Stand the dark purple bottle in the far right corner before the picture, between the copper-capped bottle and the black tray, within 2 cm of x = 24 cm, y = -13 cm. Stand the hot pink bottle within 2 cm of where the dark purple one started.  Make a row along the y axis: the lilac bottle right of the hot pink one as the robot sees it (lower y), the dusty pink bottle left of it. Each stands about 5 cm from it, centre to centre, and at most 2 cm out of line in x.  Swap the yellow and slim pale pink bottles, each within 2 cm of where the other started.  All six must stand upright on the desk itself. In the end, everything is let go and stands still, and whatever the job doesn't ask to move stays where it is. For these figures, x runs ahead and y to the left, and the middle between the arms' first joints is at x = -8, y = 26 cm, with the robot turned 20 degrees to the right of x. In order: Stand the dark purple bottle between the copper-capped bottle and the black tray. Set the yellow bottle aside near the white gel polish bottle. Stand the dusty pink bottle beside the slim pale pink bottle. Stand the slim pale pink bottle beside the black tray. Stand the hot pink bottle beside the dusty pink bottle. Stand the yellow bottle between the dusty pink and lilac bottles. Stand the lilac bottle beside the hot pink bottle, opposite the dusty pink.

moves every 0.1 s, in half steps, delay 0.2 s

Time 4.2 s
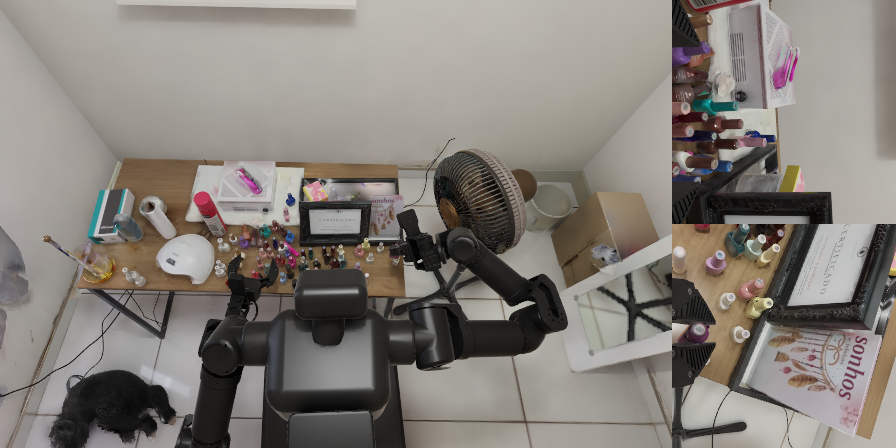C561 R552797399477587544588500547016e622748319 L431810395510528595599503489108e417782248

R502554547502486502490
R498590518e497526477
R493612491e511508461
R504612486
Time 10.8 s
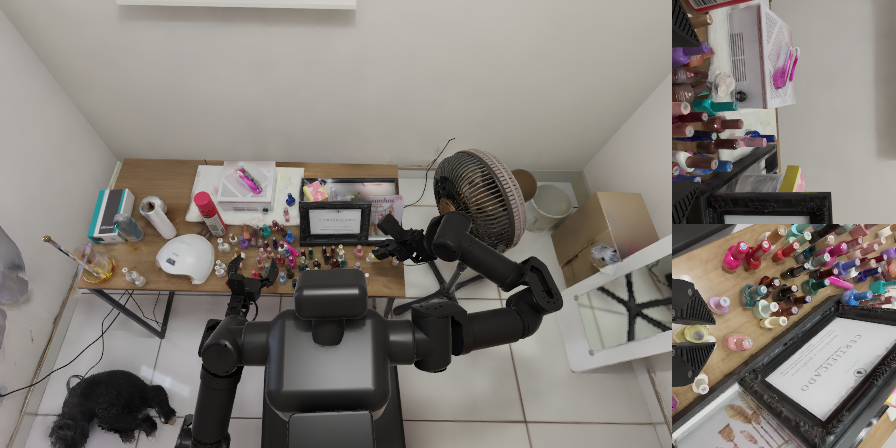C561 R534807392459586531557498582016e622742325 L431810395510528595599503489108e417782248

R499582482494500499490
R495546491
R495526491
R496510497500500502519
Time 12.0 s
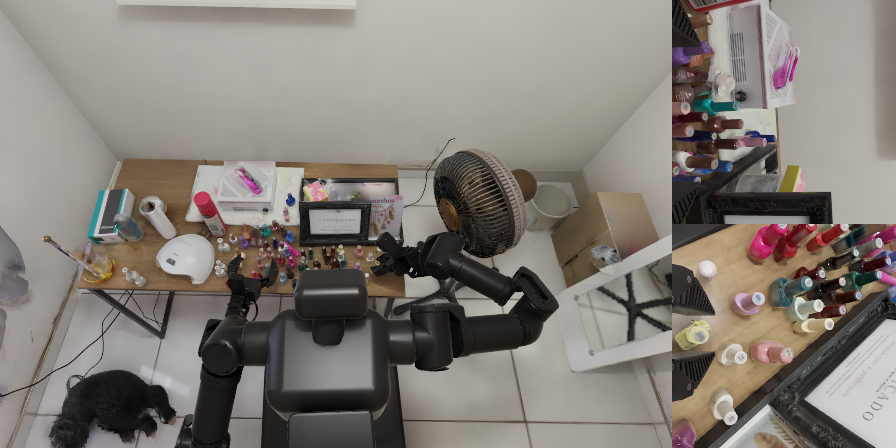C561 R534825389459587529557500582033e621747322 L431810395510528595599503489108e417782248

R500434500
R483434532504506499505
R466454558504514499505
R433474576502518502500
R425486589502520502500
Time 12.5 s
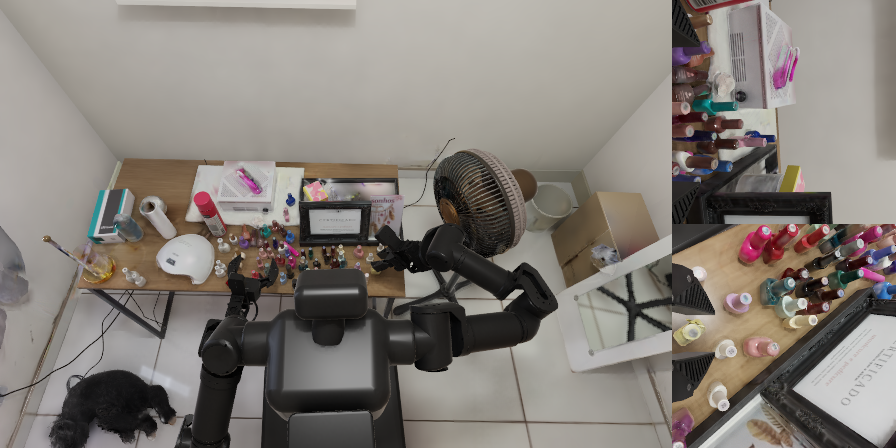C561 R532815393462587530561499579036e617751328 L431810395510528595599503489108e417782248

R435494564499514504500
R458496541500510502500
R483498520
R491500505e501490508
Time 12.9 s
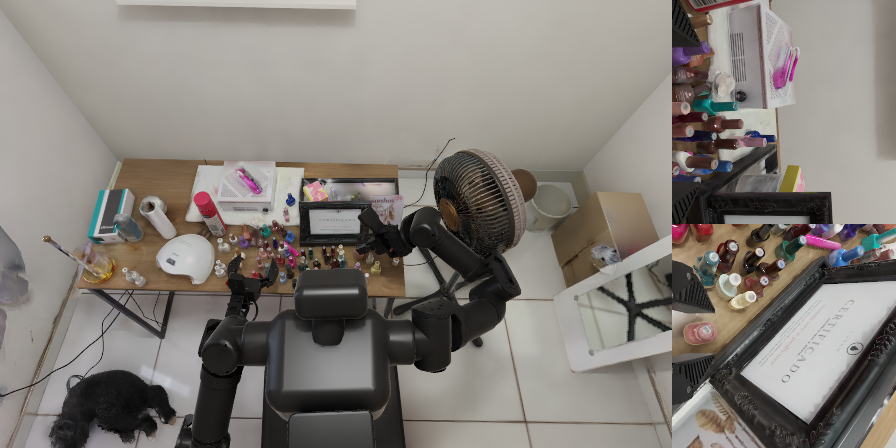C561 R521814407465587536570499571037e605761341 L431810395510528595599503489108e417782248

Re508488501
R504500499
hold
hold
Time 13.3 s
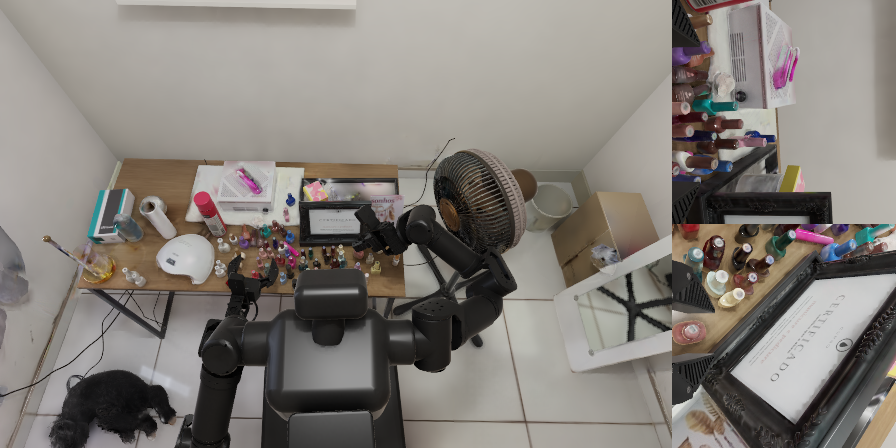C561 R519814407465587535571500571038e604762342 L431810395510528595599503489108e417782248

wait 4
R500526498
R501550494
R499562490
R499564492
R499546494
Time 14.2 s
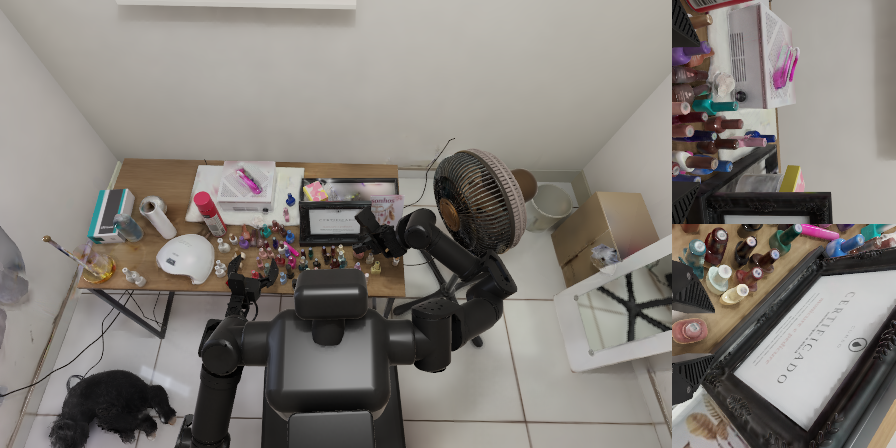C561 R520821407465586536571499571037e604763340 L431810395510528595599503489108e417782248

R499528494
R498512498500500500463
R498508498500500500463
R498504500500500500472
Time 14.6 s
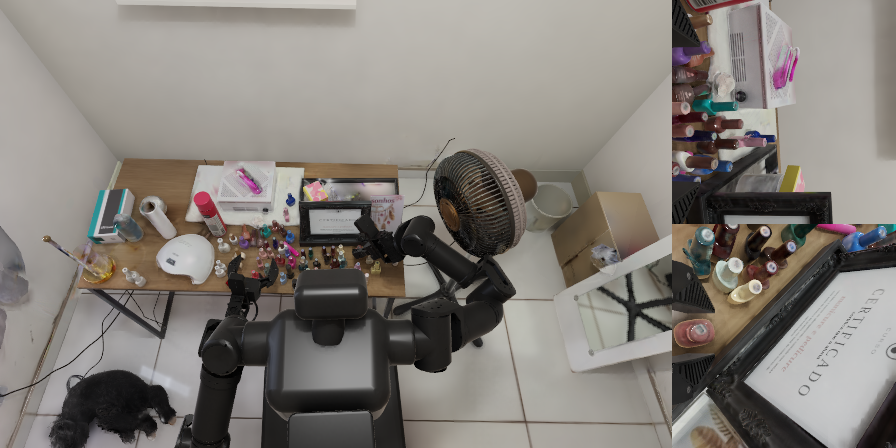C561 R520827407465587536571499571028e604765338 L431810395510528595599503489108e417782248

R498502498500498500484
R498478498500498500484
R500454498498500500484
R501460508
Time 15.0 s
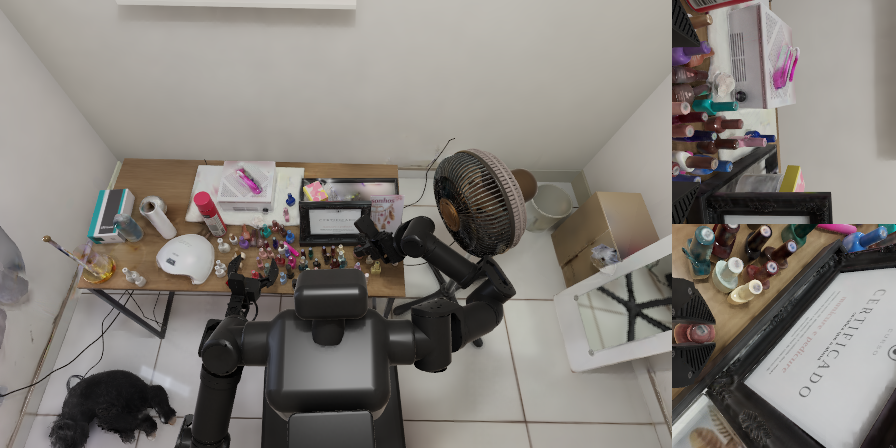C561 R519827405465587534570500571017e604765339 L431810395510528595599503489108e417782248

R498482512
R497498504
R497498504e504492503
R497498504e504492501
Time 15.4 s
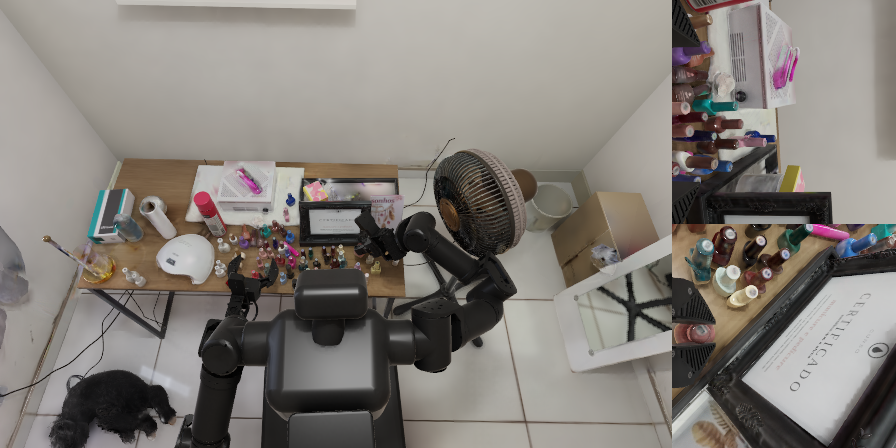C561 R520822406465587535570500571017e605764340 L431810395510528595599503489108e417782248

hold
hold
hold
R500474500
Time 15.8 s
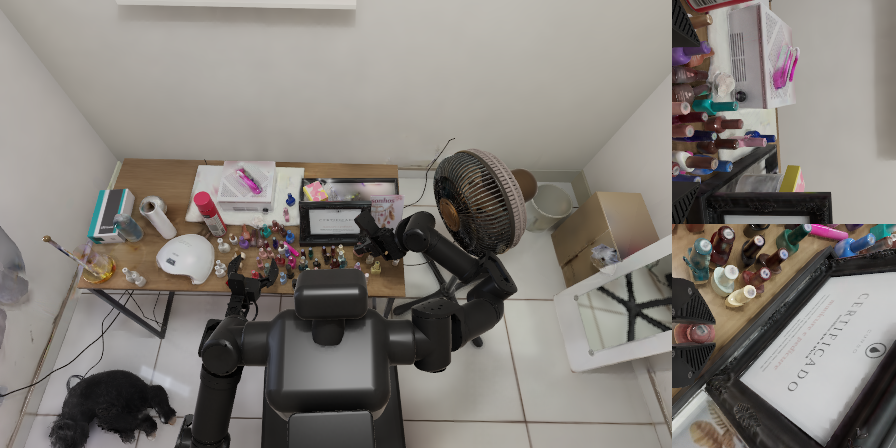C561 R519822406465587535570500571017e605762341 L431810395510528595599503489108e417782248

R500448500
R507410491
R515386478
R530400446
R544428419
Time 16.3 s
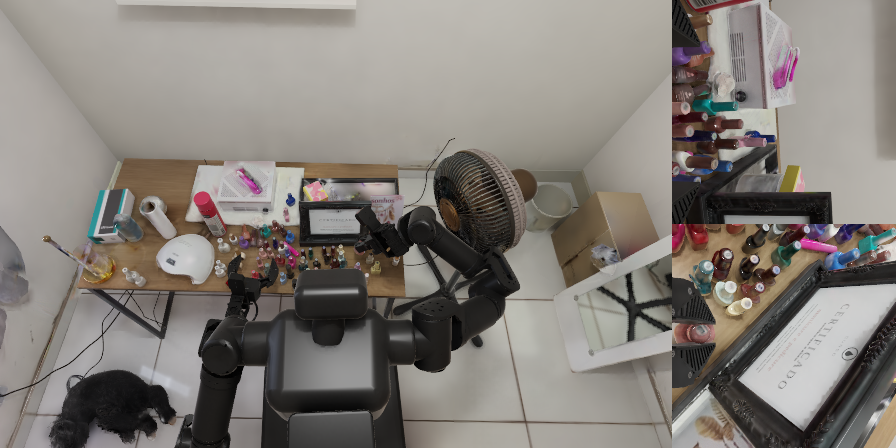C561 R521804401464587534570501571017e610755339 L431810395510528595599503489108e417782248

R551466396502502498490
R552492386
R545514395
R542526415
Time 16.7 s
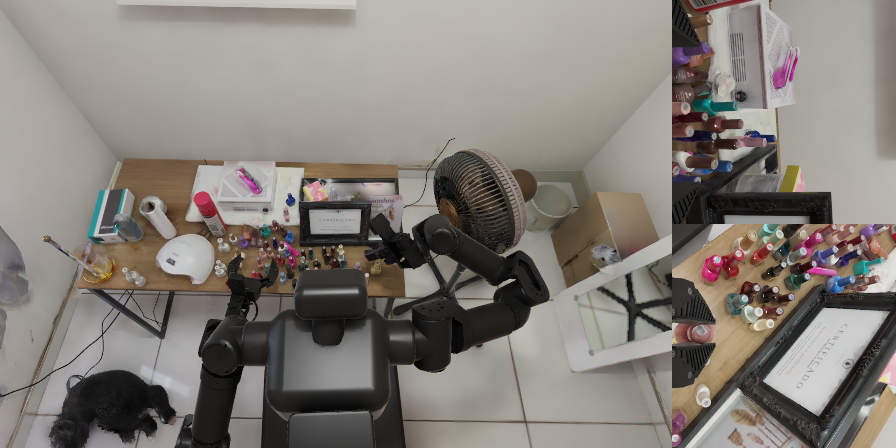C561 R528796383464586536571501570017e619741329 L431810395510528595599503489108e417782248

R527568449
R516608474
R499620478494502501490
R495614481494502503490
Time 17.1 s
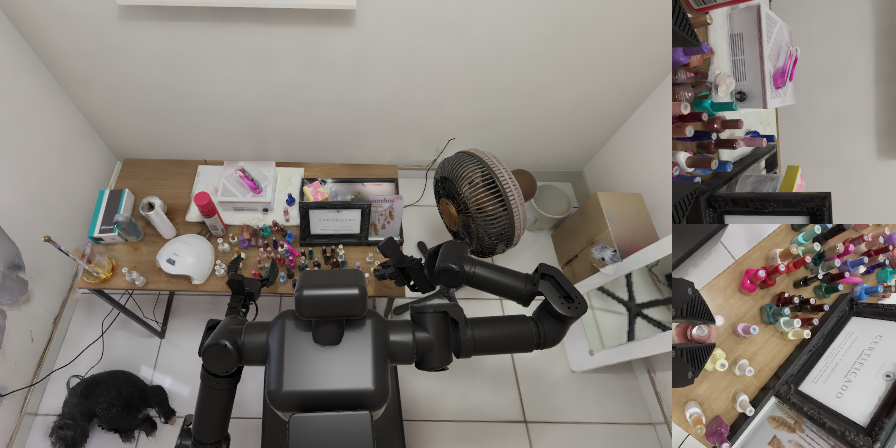C561 R534808375466586538571497571017e626728315 L431810395510528595599503489108e417782248

R498588484494500501490
R498562488
R497534494
R497520494
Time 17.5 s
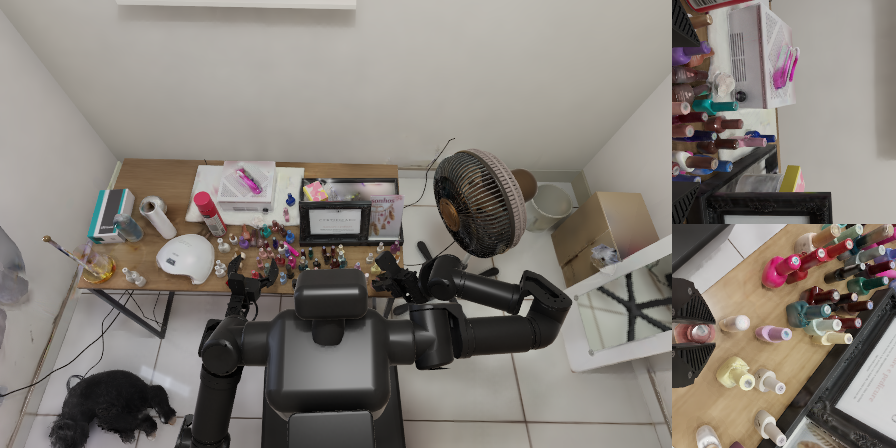C561 R534825373466586537571499570017e625737316 L431810395510528595599503489108e417782248

R496510497500500500518
R496506497500500500518
R499504494498500500515
R501502496498500500507
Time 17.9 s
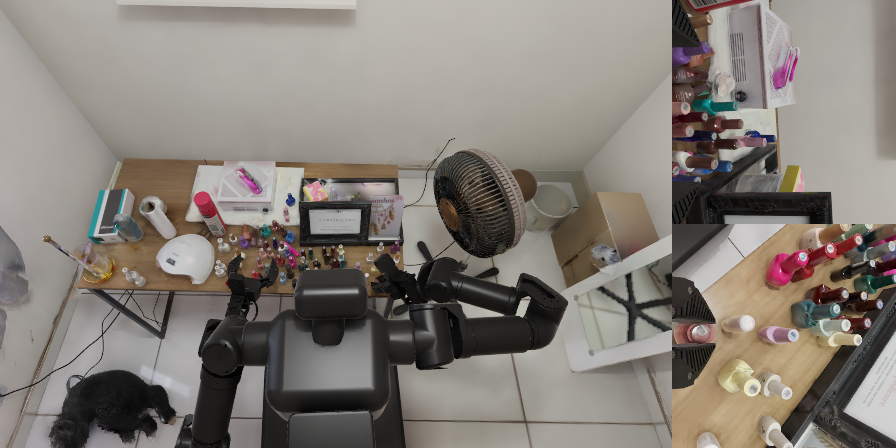C561 R533828373465586536571499570028e625739315 L431810395510528595599503489108e417782248

hold
hold
hold
hold
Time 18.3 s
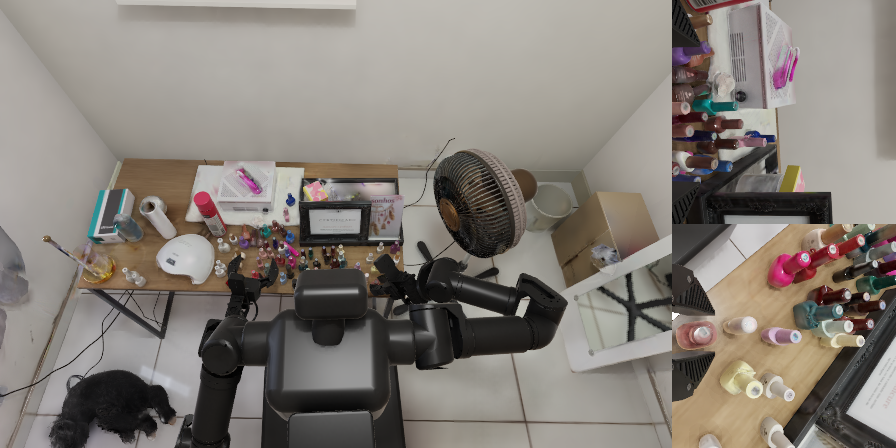C561 R533827372465587535571500570034e625738316 L431810395510528595599503489108e417782248

R500468500
R500434500
R492418515504502499500
R483420524
R461446535504504503500
R449472545506506503500
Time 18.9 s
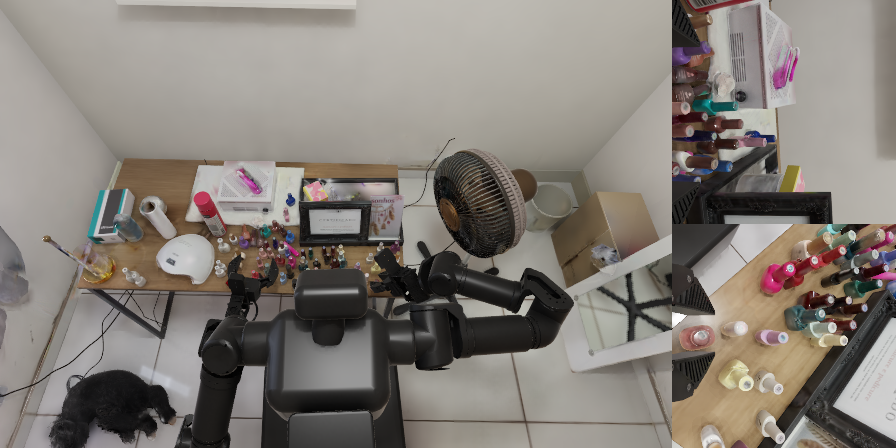C561 R532815372467588534572500569034e624739318 L431810395510528595599503489108e417782248

R457498530
R474510515500502502500e476552515
R495510505e489526505
R494504499
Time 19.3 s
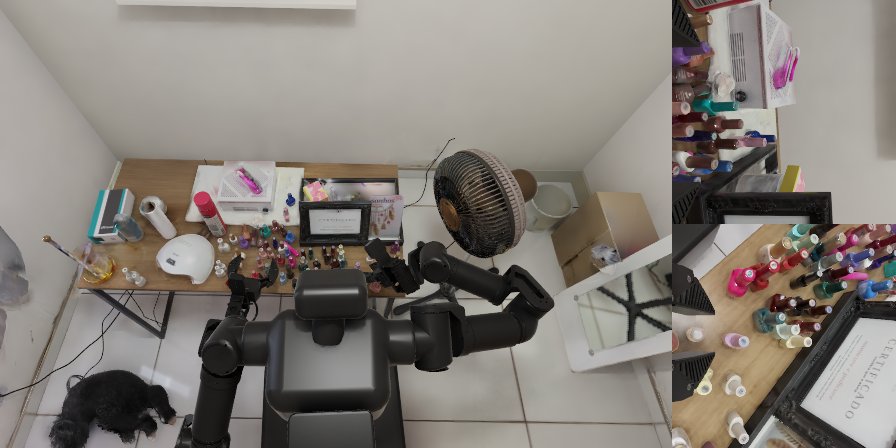C561 R525813379468587538575499567034e620750324 L431810395510528595599503489108e417782248

R500500502
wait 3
R502520500
R504542501
R501552496
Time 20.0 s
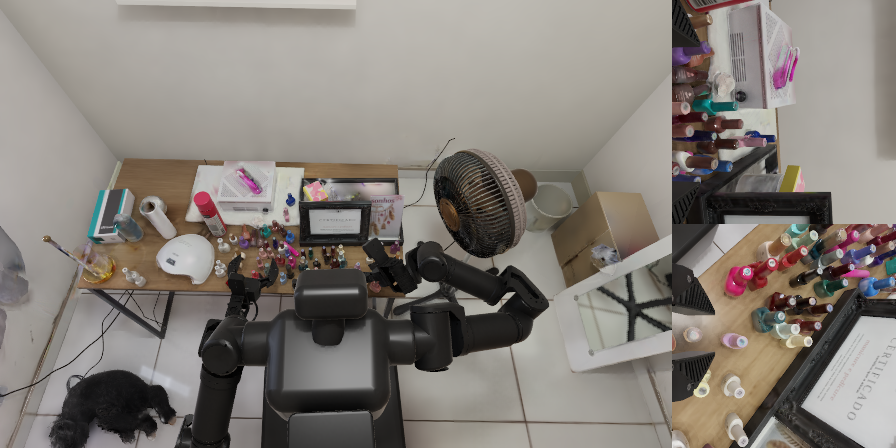C561 R525815379467587538575499567034e618754324 L431810395510528595599503489108e417782248

R499554494
R497538494
R499522492
R499510496500500502466
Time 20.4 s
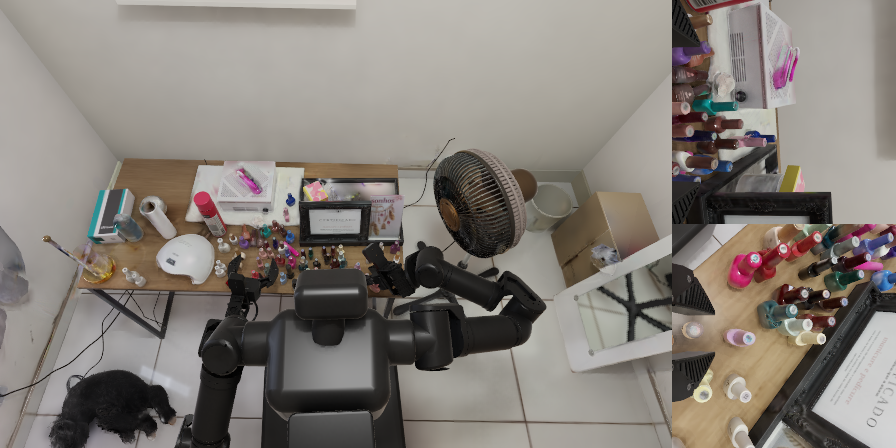C561 R525824379468587538575499567034e618756322 L431810395510528595599503489108e417782248

R500506498500500502466
R502502498500500500476
R502502498500500498486
R502478498500500498486
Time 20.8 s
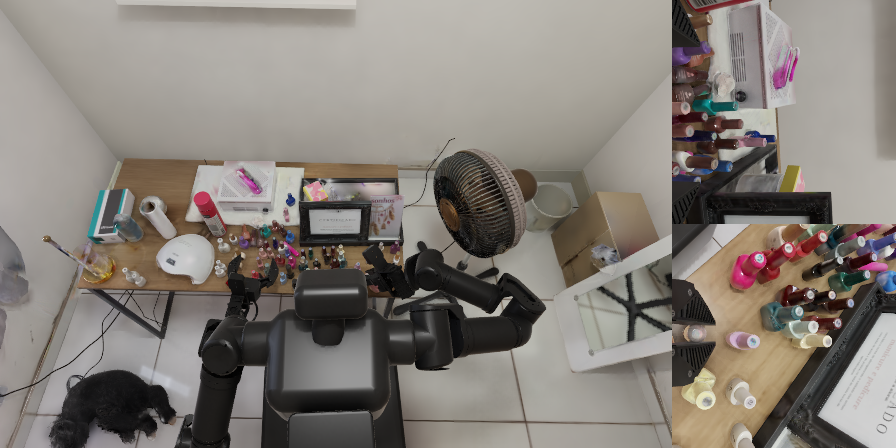C561 R525825379467586538575500566015e618756322 L431810395510528595599503489108e417782248

R499454496498500500486
R501460506
R503484510
R501496504
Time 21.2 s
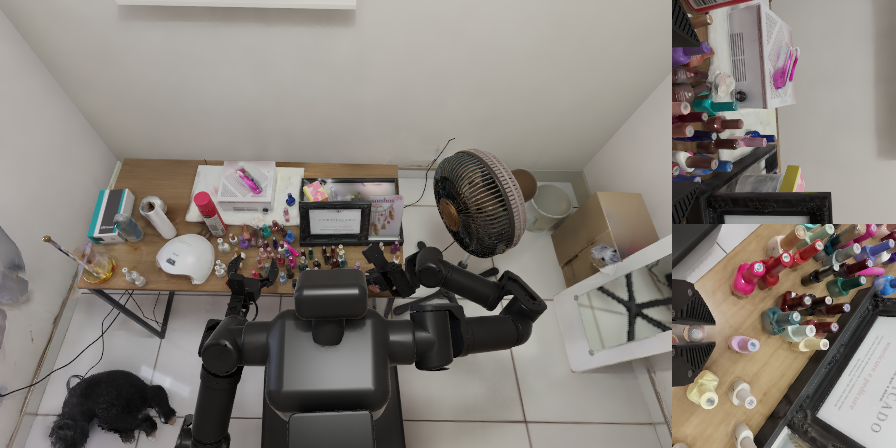C561 R525820378467587537575500566015e618755322 L431810395510528595599503489108e417782248

hold
hold
hold
hold
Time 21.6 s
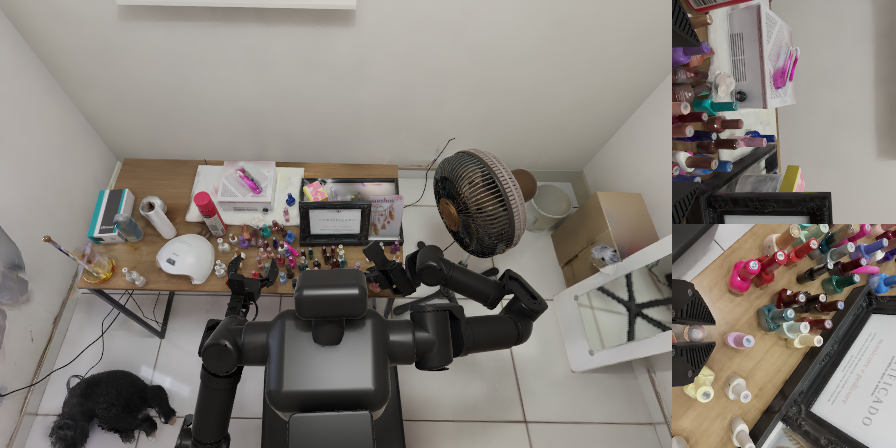C561 R525819378467587537575500566015e618754324 L431810395510528595599503489108e417782248

R499474504
R501448506
R502418543
R504402571
R500422613506502501490
R500456633
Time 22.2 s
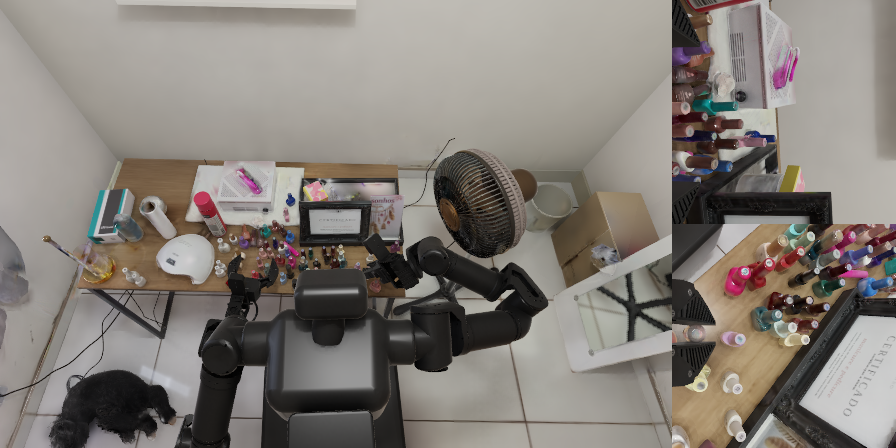C561 R526806384468588535575501567015e616753330 L431810395510528595599503489108e417782248

R499516621
R499558607
R499590554
R498602516
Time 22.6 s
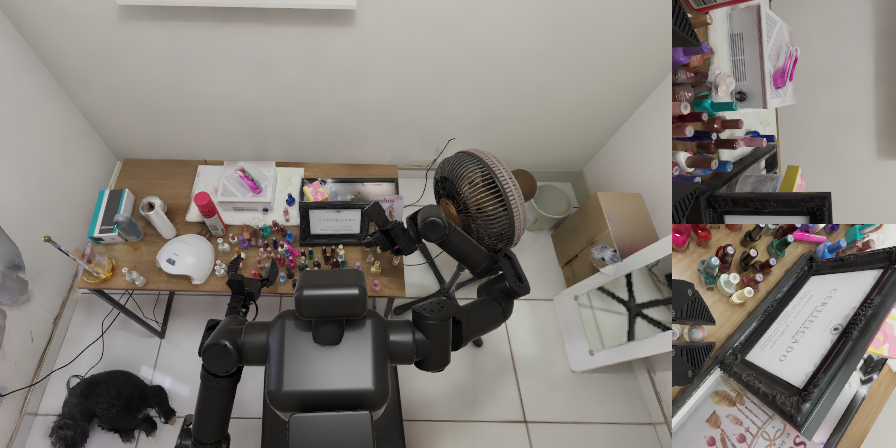C561 R526809410468587538575498566015e608758340 L431810395510528595599503489108e417782248

R499586496
R499562492e506508483
R499536496e507498491
R505524497
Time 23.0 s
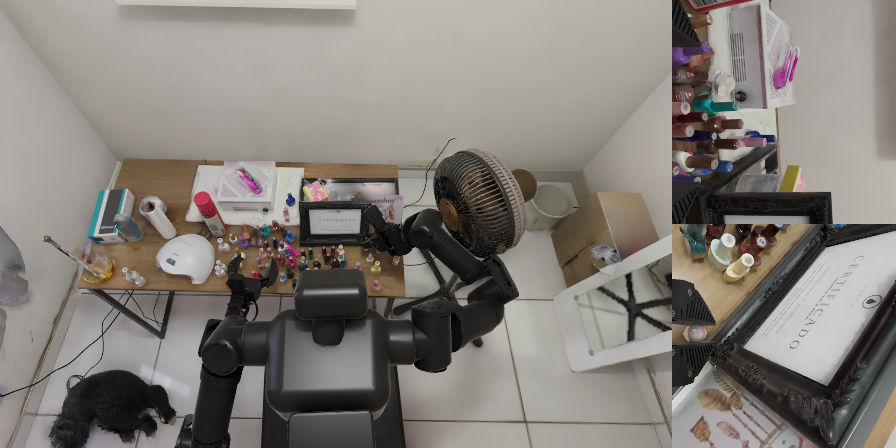C561 R525822411467586538575500566015e605764338 L431810395510528595599503489108e417782248

R504508501500500500520
R504506499500500500520
R504504499500500500517
R502504498500500500507
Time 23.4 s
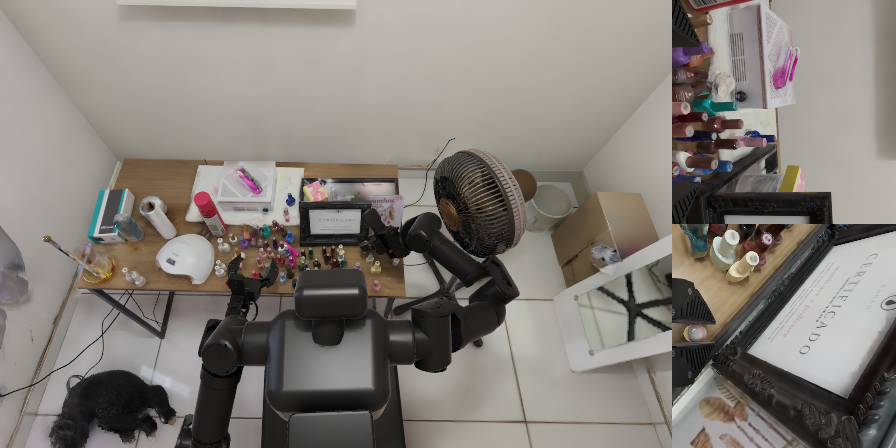C561 R525825411467587538575500566027e606764338 L431810395510528595599503489108e417782248

R502502500
R502502498
hold
hold
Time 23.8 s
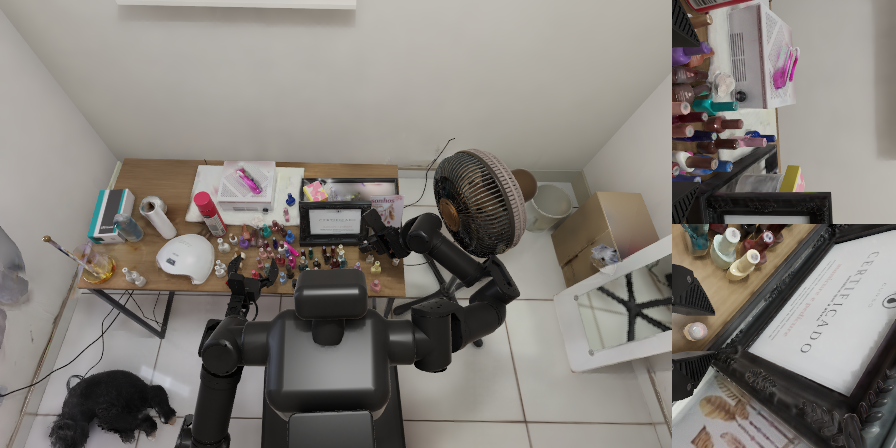C561 R526825411467587538575500567033e606763338 L431810395510528595599503489108e417782248

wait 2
R500468500
R500434500
R489422492504500501505
R475432474504498501505
R452464437500494500500
R437486419502492500500
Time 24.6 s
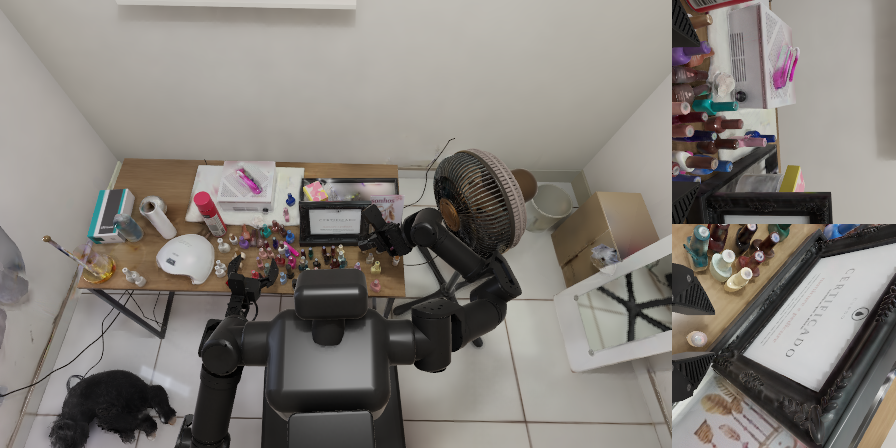C561 R523813406467587537575500567037e606762340 L431810395510528595599503489108e417782248

R421500400500490500500
R422502396498490500500
R428502405498490502500
R439500419500492502500
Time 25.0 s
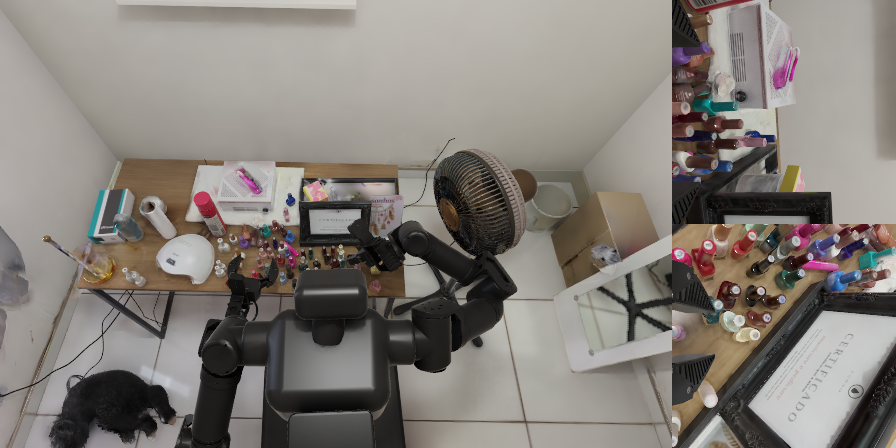C561 R510811389466587536572499570038e603765340 L431810395510528595599503489108e417782248

R459508448500494502500
R474516468
R491512489
R495504493
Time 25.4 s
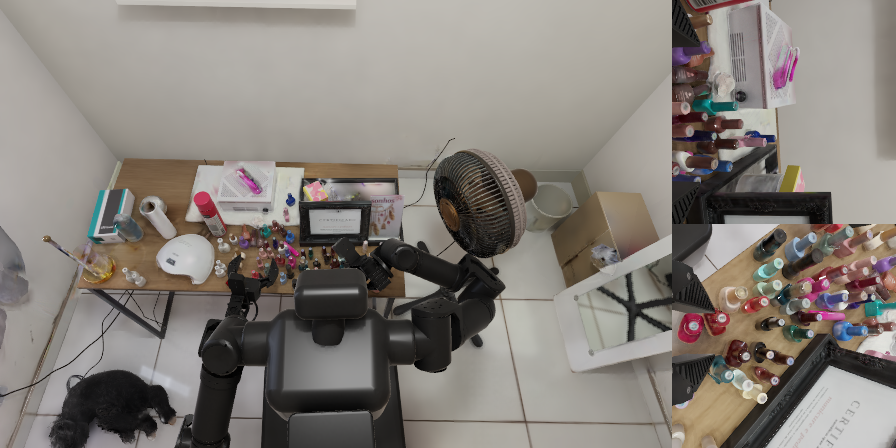C561 R502813378464587535569499572038e599769341 L431810395510528595599503489108e417782248

hold
R496498501
R498498502
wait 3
R498524502
R496548501
R501562494
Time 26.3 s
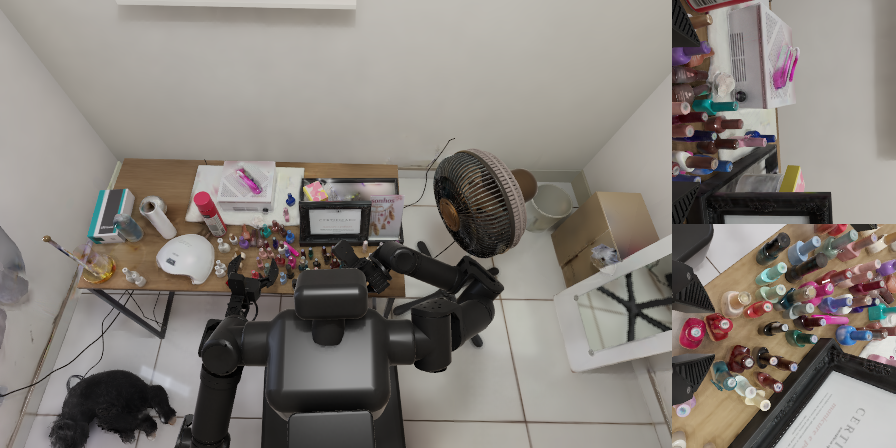C561 R501815378464586535569499572038e599771339 L431810395510528595599503489108e417782248

R501564492
R503546492
R503528492
R501514496498498500462
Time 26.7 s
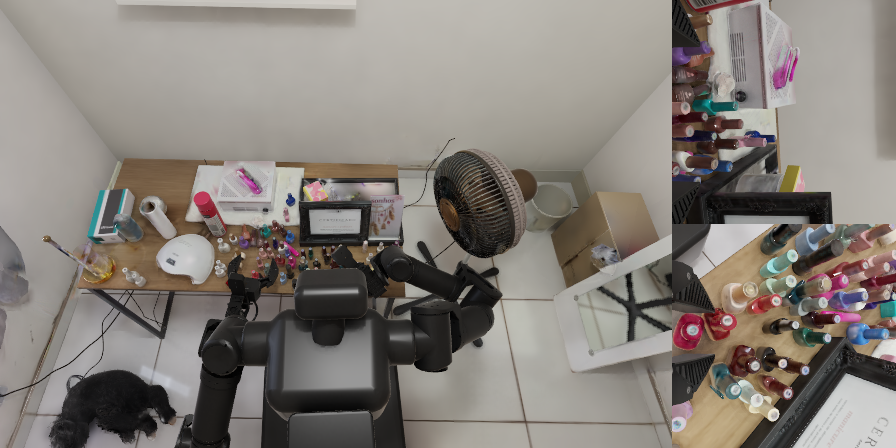C561 R501826378464586535569499572038e599774335 L431810395510528595599503489108e417782248

R501508496498500500462
R502504498500500498472
R502504498500500498484
R503480496498500500484
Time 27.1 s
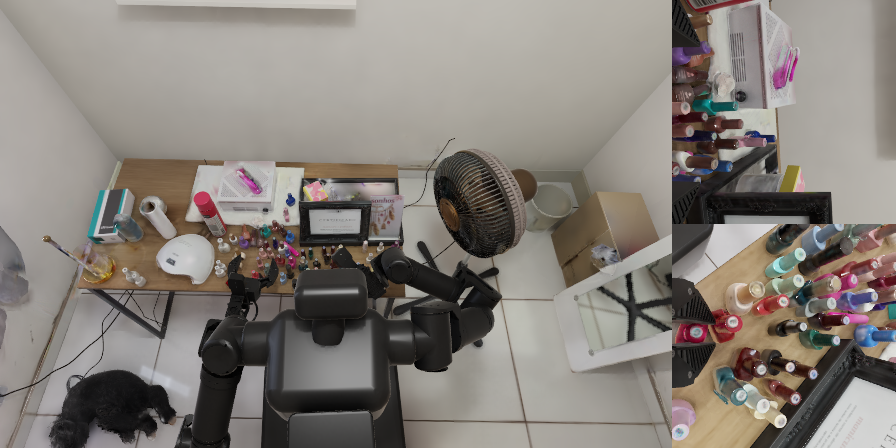C561 R501827378464586535569500572017e599775334 L431810395510528595599503489108e417782248

R503456496498498500484
R501462506
R503484510
R503498505
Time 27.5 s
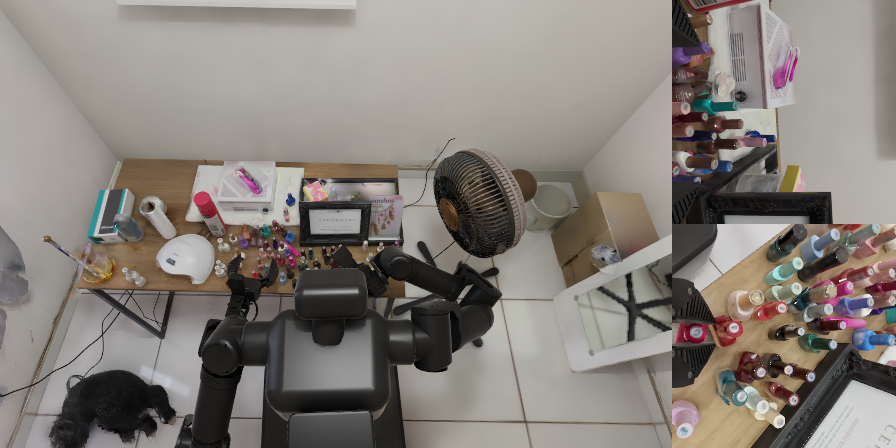C561 R501822377463587534568501573017e598774336 L431810395510528595599503489108e417782248

R502498502e496506497
R502498502
hold
hold
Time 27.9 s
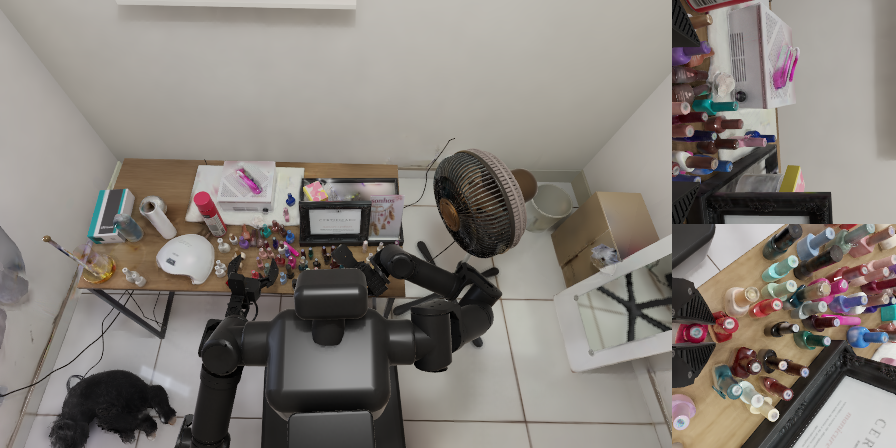C561 R501822377464587534568500573017e598774337 L431810395510528595599503489108e417782248

hold
R504474501
R506448501
R533416507
R561398509
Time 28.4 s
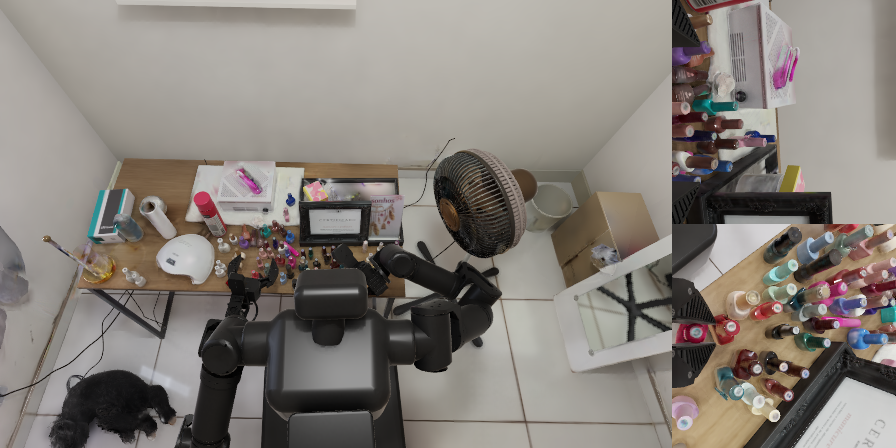C561 R501817376464587533568501573017e601770337 L431810395510528595599503489108e417782248

R597416515506502499490
R615442514506502499490
R634474507
R638492507503504496490
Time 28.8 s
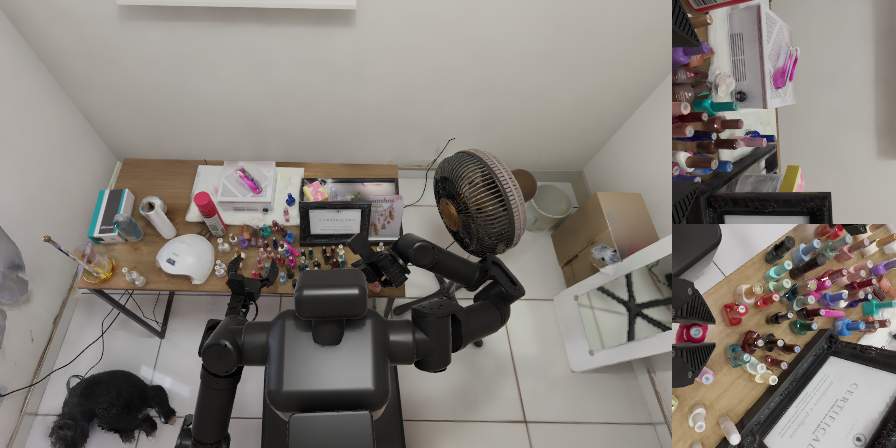C561 R517801376462587533567502574017e612756332 L431810395510528595599503489108e417782248

R629506502501504494490
R618514494501498492490e492582396
R586552494e469634401
R566588501498508500490e459622401
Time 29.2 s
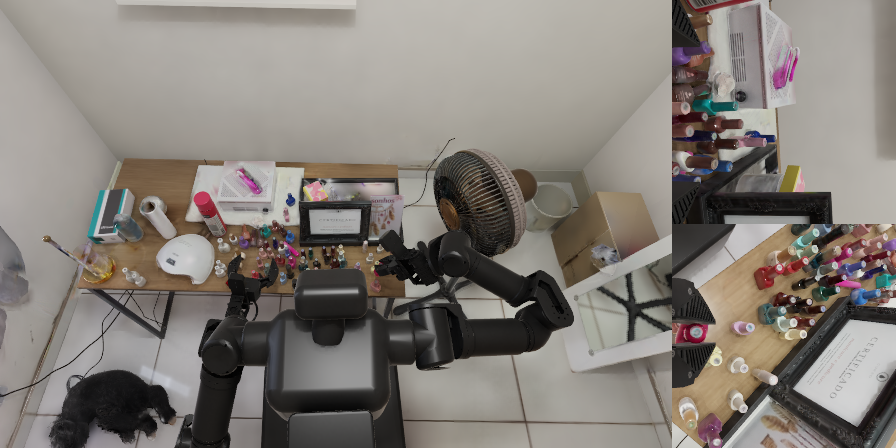C561 R537800377463586533566499575017e623746313 L431810395510528595599503489108e417782248

R522604489495506503490
R498604488
R490586483e511478465
R493566479e518466488
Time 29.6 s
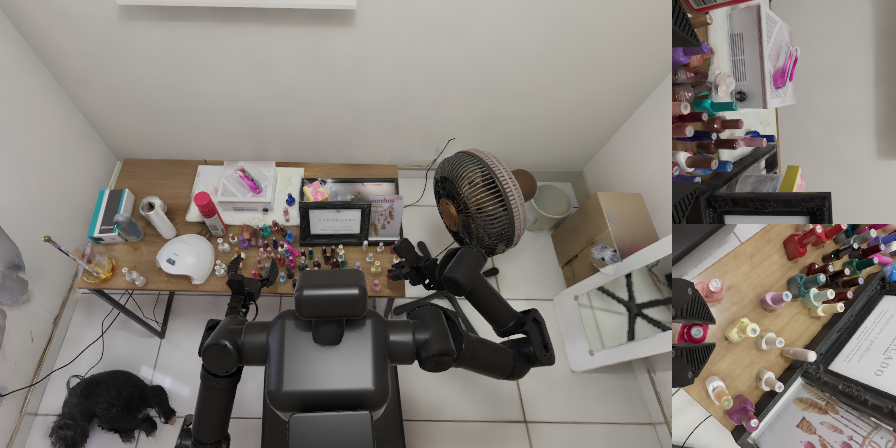C561 R546818380464586537569498572017e618761299 L431810395510528595599503489108e417782248

R504542488
R501524490
R501510496498500500518
R502506498500500498518
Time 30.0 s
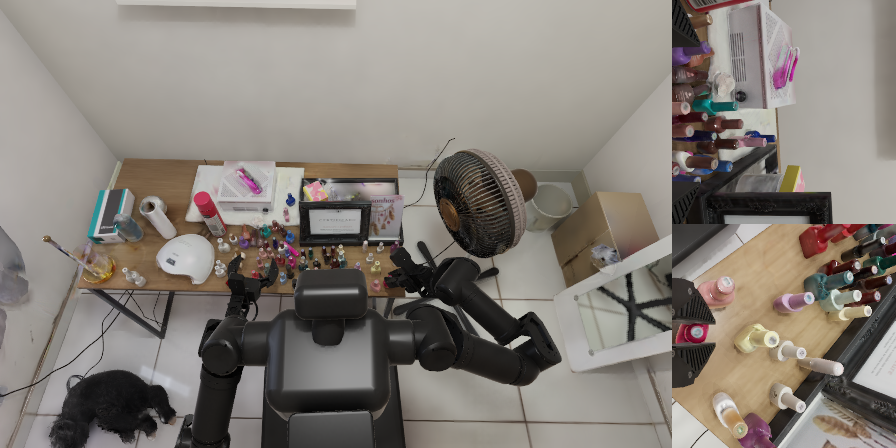C561 R545827377463586535569500573017e620759295 L431810395510528595599503489108e417782248

R502504498500500498515
R500502498500500500507
hold
hold
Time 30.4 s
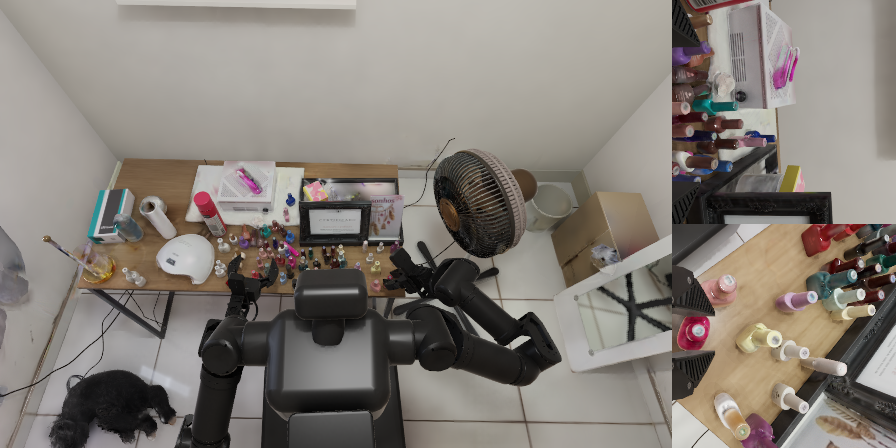C561 R545828377464587535569500573033e620759295 L431810395510528595599503489108e417782248

hold
hold
R500466500
R500434500
R488424527502508498500
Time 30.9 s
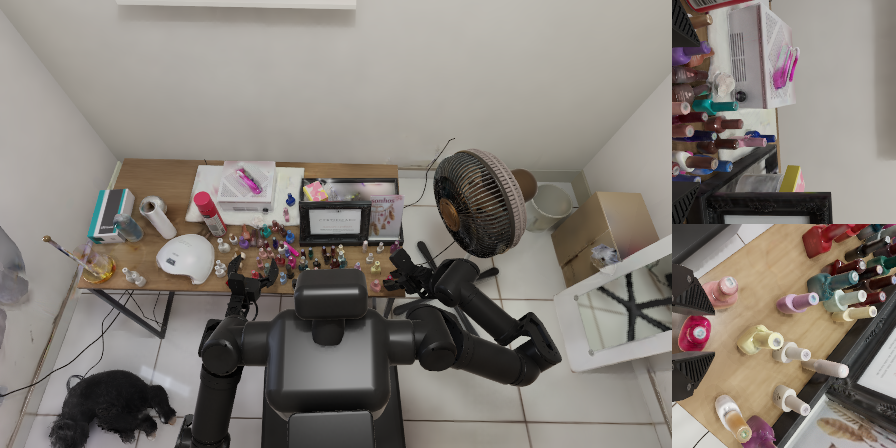C561 R545826376464587533569501573034e620759297 L431810395510528595599503489108e417782248

R473432547504514499500e507480592
R454456566504518503500e515454607
R461490565500524498500
R465502546500518500500
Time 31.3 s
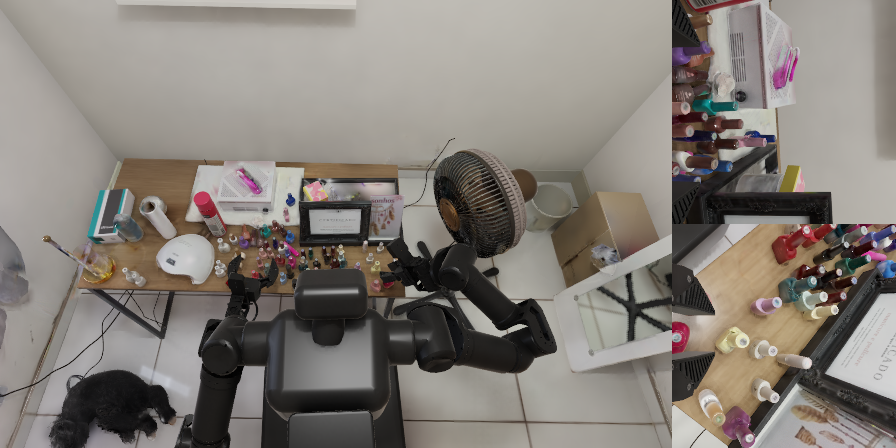C561 R540813383467586538575500566034e619760308 L431810395510528595599503489108e417782248

R468498530500510502500
R482498514
R489498505
hold
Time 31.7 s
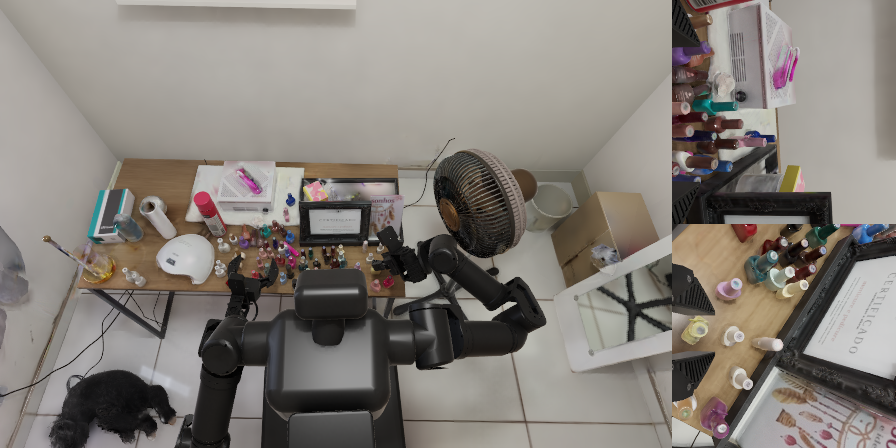C561 R535814390472587541582499558034e617760319 L431810395510528595599503489108e417782248

hold
hold
R498520500
R498540498
R499552494
